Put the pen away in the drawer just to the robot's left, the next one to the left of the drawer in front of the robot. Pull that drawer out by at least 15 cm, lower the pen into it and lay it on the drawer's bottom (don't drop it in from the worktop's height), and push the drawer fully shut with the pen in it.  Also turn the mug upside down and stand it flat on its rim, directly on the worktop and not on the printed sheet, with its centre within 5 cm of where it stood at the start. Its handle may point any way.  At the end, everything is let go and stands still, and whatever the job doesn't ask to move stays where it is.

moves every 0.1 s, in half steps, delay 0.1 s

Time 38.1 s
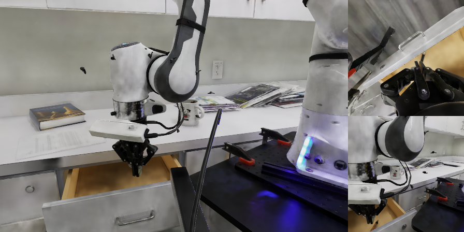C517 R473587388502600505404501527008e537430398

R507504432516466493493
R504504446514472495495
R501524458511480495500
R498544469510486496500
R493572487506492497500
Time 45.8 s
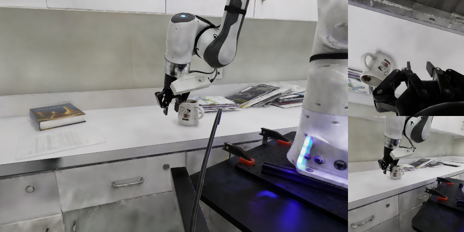C517 R498559460489592537414510449044e564413401

R564464500491490508508
R562464501490490507508
R568462507490490507505
R555466497491492508500
R557466498491492508500
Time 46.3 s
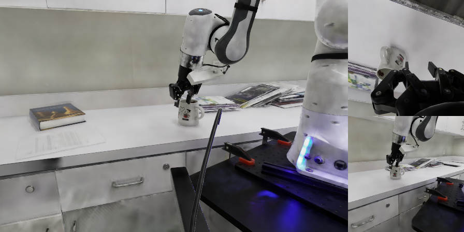C517 R510555471486593534417508445052e572411402

R558464499491490508500
R559462504491490508500
R551466495494490508500
R547468491496490507508
R541470488496490507508
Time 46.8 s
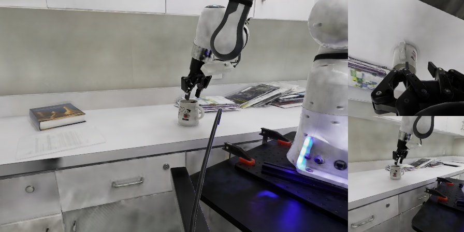C517 R520550479483594530419504441054e577410401

R536472485497492506506
R531476483497492506500
R529480481499494504500
R523482478497494503500
R516484473497496503500
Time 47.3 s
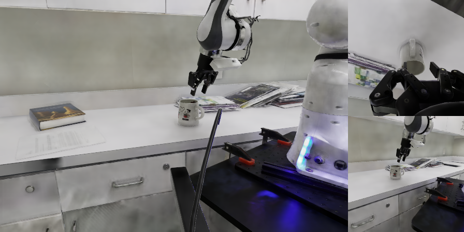C517 R525548484480594529421502438060e579409399

R513484473
R513482476
R513482479496498504500
R513484479
R509486477
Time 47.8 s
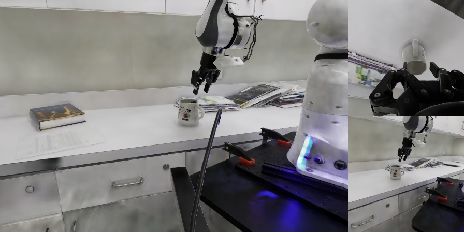C517 R528547485480594528422502437060e579408398

R502486476
R499488473
R499488473
R499490473
R500490475
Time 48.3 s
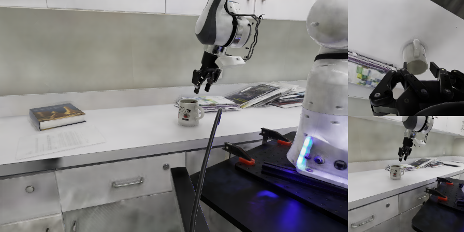C517 R528546484479594527422501437060e580408397

R503494477
R505496482
R504500490
R503500497
hold
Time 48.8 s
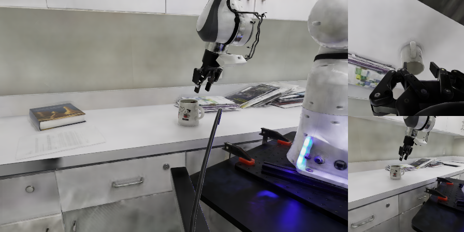C517 R528545481478594526422499437060e582407395

R499502504
R499502504
R499502504
R499502504
R499502504
R499502504
R499502504
R499502504
R500532506501498499493
R500562508501498499493
R498568510501498499495
R496584513501496496494
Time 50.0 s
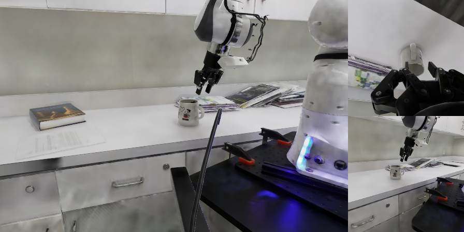C517 R529549480477594526422498437053e579409397

R497588520503496494493
R500584523503498494495
R501564524
R500556523500500497495
R500548520501500499495
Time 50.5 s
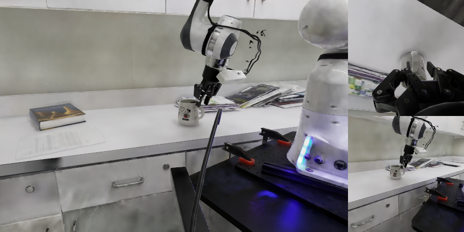C517 R528561481478594526423500436045e572414409

R498542516
R497538514
R497536514
R498532513
R498532510e541536571
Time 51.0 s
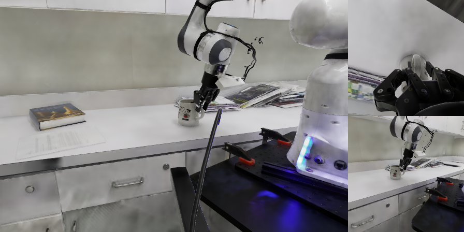C517 R528566482478594526424500435041e574418419

R498530510
R498528507
R497520503
R496510501
R494504503
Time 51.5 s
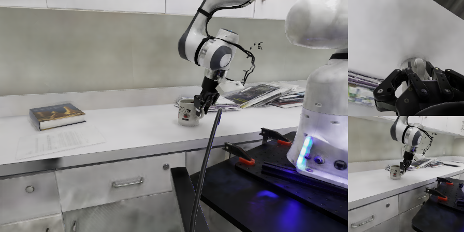C517 R529571482479594525424500434041e578422427

R494498506
R496498507
R497498506
R499500504
hold
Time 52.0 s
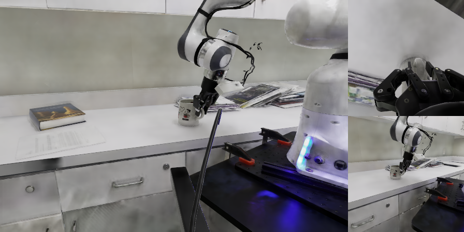C517 R528570483478594526424501435041e579423428

hold
hold
hold
hold
hold
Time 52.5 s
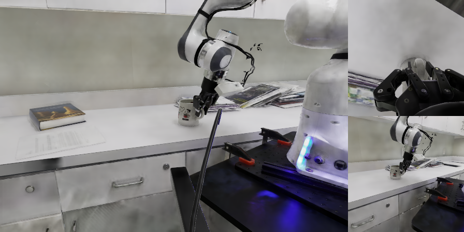C517 R528571483478594526423500436041e580424429

hold
R500498500500500500460
R500500500500500500460
R500500500500500500461
R500500500500500500471
R500500500500500500479
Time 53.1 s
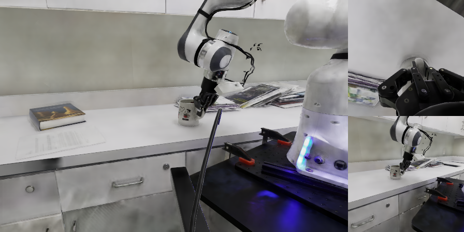C517 R528570483478594526423500436017e579423429

R500500500500500500482
R500500500500500500482
R500500500500500500482
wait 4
R503490506494494494490
R504488513493490493490
R505480511487490490490e391456380
R500500500500500500490
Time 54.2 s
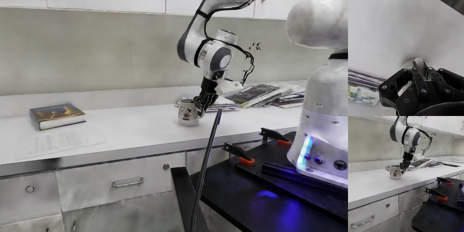C517 R528570484479594527424502435017e576423427

R500500500
R499498496
R500498494
R500498494
R501496496
R501496496
R500494497497498497490
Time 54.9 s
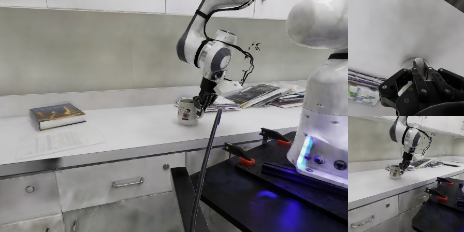C517 R528571485480594527424502435017e574422426

R501492499e455480451
R501488499496498499490
R501486499496496499490
R503484500496496499490
R503480500496496499490
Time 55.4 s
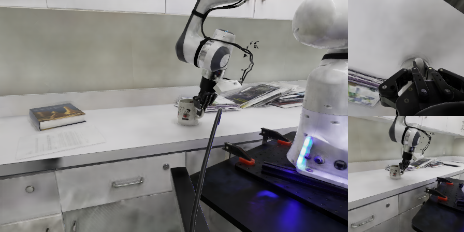C517 R528570485481595525425502434017e568421420

R504478499494496497490
R506474497492494497490
R510472496490494496490
R511470497489492494490
R516470499487492493490
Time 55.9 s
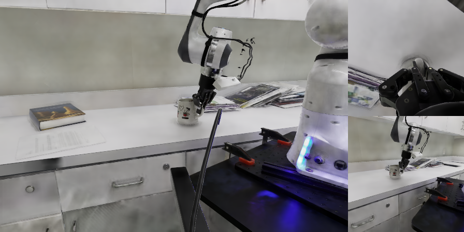C517 R528569487484597520428502431017e563419413

R518468499486490491490
R523466503485490490490
R524464507483488488490
R531460517480484483490
R538454525478480477490
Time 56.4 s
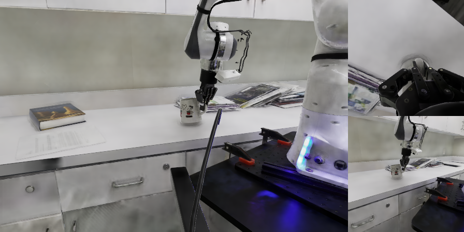C517 R533565488492599509434501425017e563417410

R549450530476476473490
R555450533475474469490
R559448535475474466490
R560448539476472464490
R555450542477472461490
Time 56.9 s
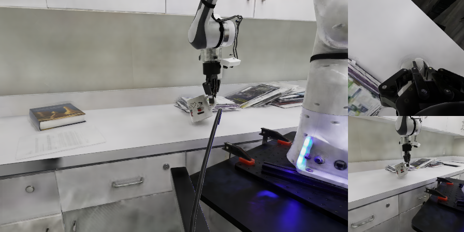C517 R545557491512599492447500415017e564417410

R553454543478470460490
R546458542479468459490
R542462540481466457490
R532470536481466457490
R525474534481464454490
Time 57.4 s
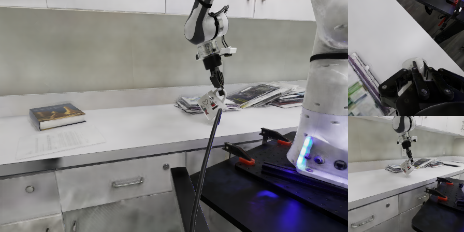C517 R556549496539591484461501408017e559420412

R511480531481464454490
R500484531482464453490
R481490529485466453490
R467494526487466452490e422570520
R453498523487466452490e421576516
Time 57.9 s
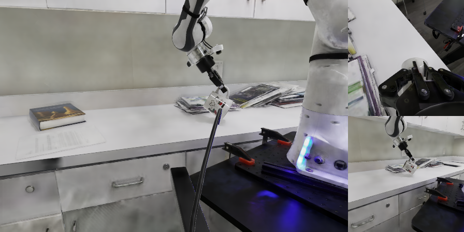C517 R557547499566574488480502402017e548428414

R445500520488468450490
R442504515491470450490
R440508510492470449490
R441514505495470449490
R445518501496472450490
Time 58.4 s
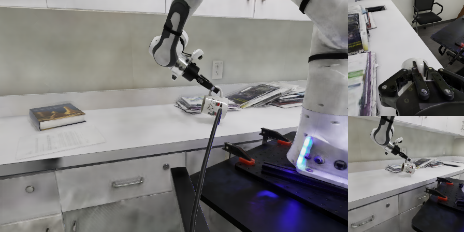C517 R547547499586551501500501400017e535441414

R459514501499480462490
R467512501499484467490
R475508500499486470490
R483502500498490477490
R486500497497494480490
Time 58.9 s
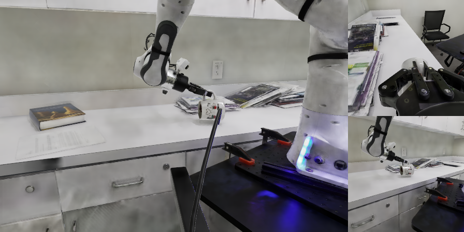C517 R541550499593533513514502401017e526451411

R487500496497494483490
R492504497499498487490
R494512497497498491490
R497510497496500493490
R499512496496502493490
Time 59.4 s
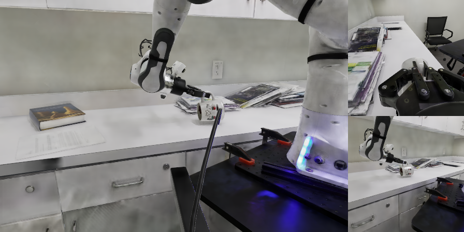C517 R539552499594529516516502401017e523455410

R499514496497502494490
R499516496496502496490
R499516496496502496490
R499512496494502497490
R499510496494502497490
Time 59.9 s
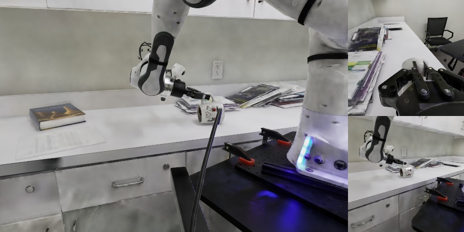C517 R539554499595527517517502401017e523457410

R499508496494502497490
R499506496494502497490
R500506494494502497490
R500506494494502497490
R501506496496502499490
R501506499
R500506500
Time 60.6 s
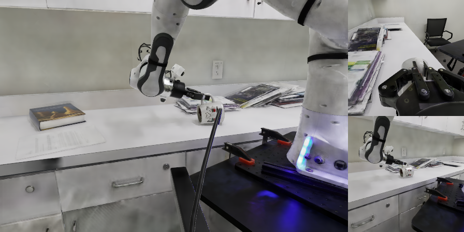C517 R539554498595527516516501401017e522458410

R500506500
R500506500
R500506500
R499506499
R499506499
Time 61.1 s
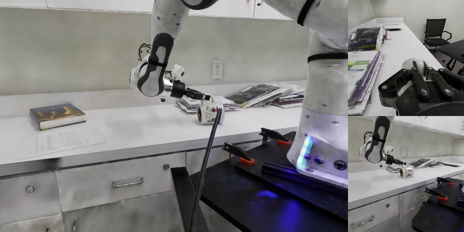C517 R539554498595526515516501401017e523458411

R499506499497500500514
R499506499499500501512
R500506497499500501512
R499504499500502500506
hold
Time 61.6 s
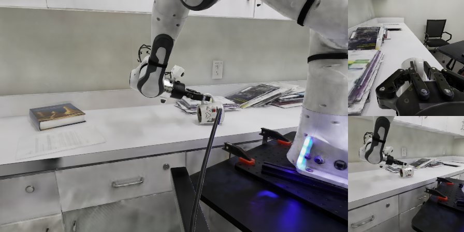C517 R539555498595526516516499401029e522459411

hold
hold
hold
R503498497
R501498496
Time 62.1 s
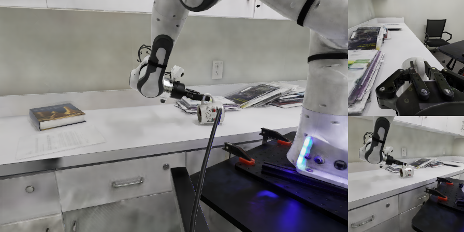C517 R539555498595526515516500401030e522459411

hold
R500500497500500511500
R500500500498500521500
R500500500494498537500
R503498497492498549500
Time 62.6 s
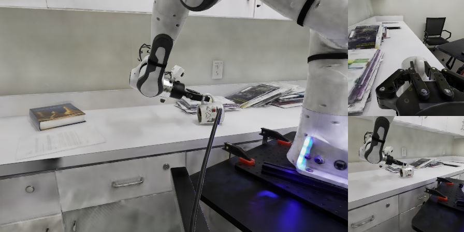C517 R538556499594531515515500401030e524456412

R506494492489500558500
R509492483488500562500
R509494477488500565500
R507496473488498565500
R506500469488498565500
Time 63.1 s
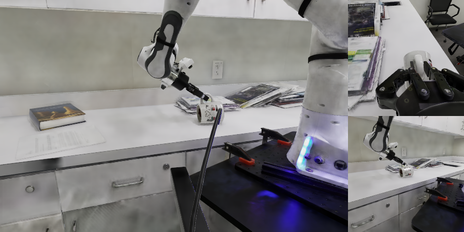C517 R538556502578561512515501401030e534441413

R503500466488498565500
R501502463488496565500
R498500463488496565500
R496498462489496563500
R495496463489496563500
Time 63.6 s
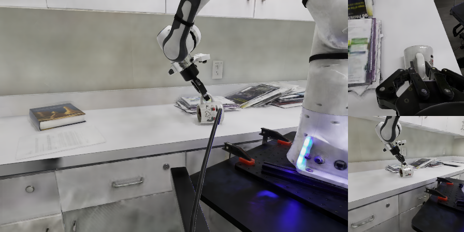C517 R538557502551586507514500401030e549428414

R495496463489496563500
R493494465491496562500
R495494466492496561500
R495492469492496561500
R493492470493496559500
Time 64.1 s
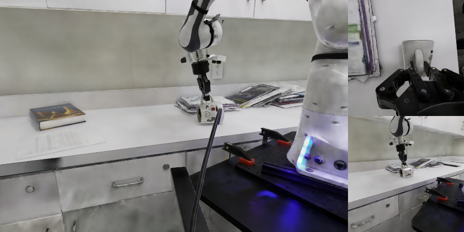C517 R537558501516599500513498401030e562420415

R496490473495496558500
R498490475495496558500
R499488476496496557500
R500488477498496555500
R503488480499496554500
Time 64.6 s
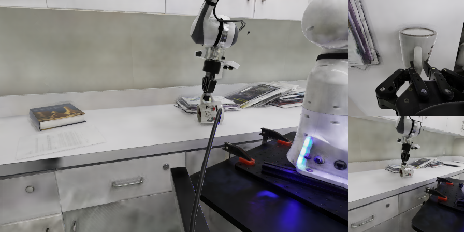C517 R536558500478597494514497401030e572418418

R502490479496496554500
R502490476496496554500
R502492479495496547500
R502496482497496540500
R500500483497496528500
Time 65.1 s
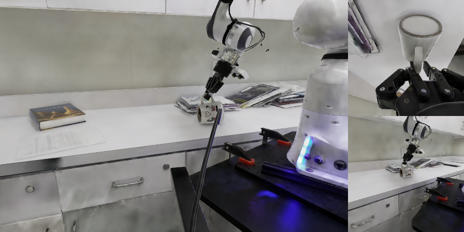C517 R536555499447584491514499401030e579418421

R497506486498498521500
R497508489498498513500
R497510489
R499510487
R500510489
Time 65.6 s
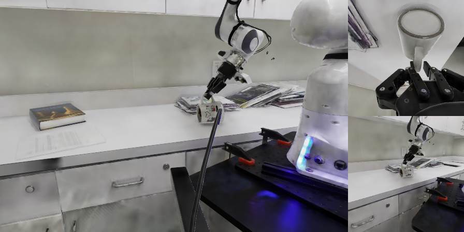C517 R535555499439579491515500401030e581419422

R500510489
R503510489
R504508490
R504504493
R504502493
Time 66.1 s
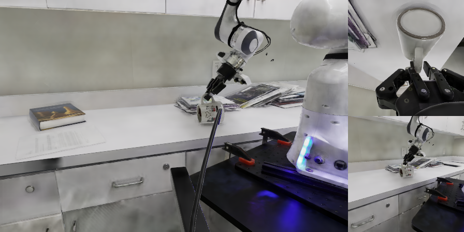C517 R535556498439579490516499401030e581419423

R503500494
R501498496
R500498497
R501496499
R501496499
R500496500
R500496500
R500496500
R500496500
R500496500
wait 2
